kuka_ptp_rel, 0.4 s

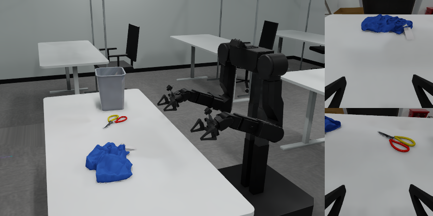R joints 1 6 -2 -112 -5 0 43, 557 -235 91, 92 -1 -38, 0 -100 2, 99. L joints -1 -6 3 113 6 0 -42, 561 236 104, 94 0 -34, 0 -100 0, 99. Torso joints 100. Base. Camera 1286 1555 788, -35 -87 -34, -93 38 0

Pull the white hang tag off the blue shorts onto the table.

SET_base({forward 14.7, left 14.1, turn_left 0.45})
